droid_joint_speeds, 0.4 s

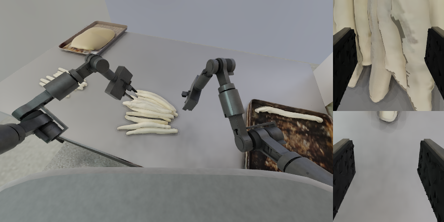R joints 149 -100 -98 -54 13 102 -55, 589 -99 146, 14 23 -96, 94 -32 7, 39. L joints -137 -79 140 -70 -48 74 76, 673 223 147, 20 -36 -91, -87 36 -33, 42. Torso joints 428. Base. Camera 63 -2 808, 59 2 -81, 1 -100 -1

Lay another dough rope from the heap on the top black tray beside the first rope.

[0.00, 0.00, 0.00, 0.00, 0.00, 0.00, 0.00, 0.59, 0.00, 0.00, 0.00, 0.00, 0.00, 0.00, 0.00, 0.56, 0.000, 0.016, 0.047, 0.051]
